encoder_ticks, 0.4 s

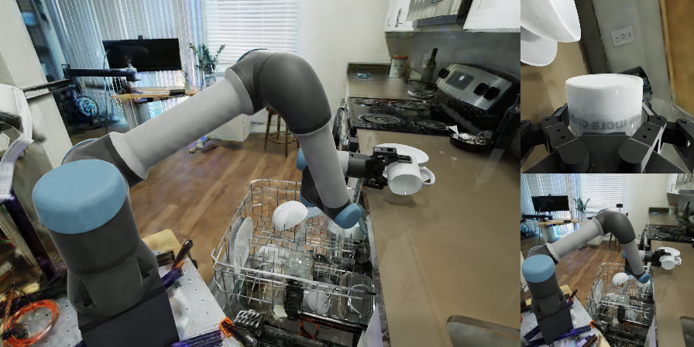R joints -189 -23 87 -243 -132 -75, 736 -152 88, 62 -78 -1, -19 -16 97, 80. Camera 32 -425 435, 51 71 -49, 81 -58 1
-105,1784,3032,-714,542,1196,80

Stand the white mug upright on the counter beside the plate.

-104,1783,3029,-714,540,544,40
